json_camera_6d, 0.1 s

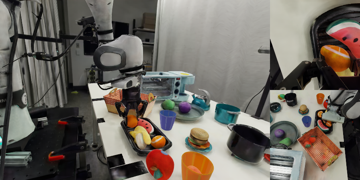R -14 136 595, 0 95 31, 98 -6 19, 42. Camera 349, 5 -96 -27
{"arm": {"position": [-0.014, 0.136, 0.595], "rotation": [-0.200, -0.303, 0.932, 0.980, -0.059, 0.191], "gripper": 0.042}}

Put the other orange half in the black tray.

{"arm": {"position": [-0.014, 0.143, 0.598], "rotation": [-0.201, -0.305, 0.931, 0.980, -0.061, 0.191], "gripper": 0.008}}
